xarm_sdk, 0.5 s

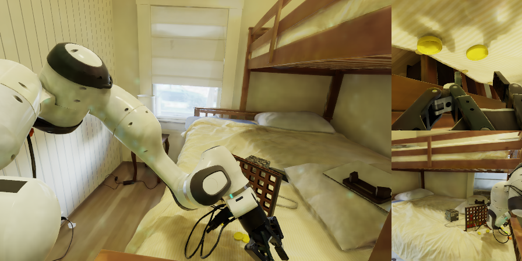R 474 -305 170, -9 -68 -73, 96 -24 11, 44. Camera 30 -280 641, 83 47 -30, 51 -86 5
arm.set_servo_cartesian([474.1, -304.6, 169.9, 171.4, 42.8, 69.9])
arm.set_gripper_position(425)

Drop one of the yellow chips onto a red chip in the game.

arm.set_servo_cartesian([479.8, -311.5, 148.4, 178.5, 45.7, 79.2])
arm.set_gripper_position(427)
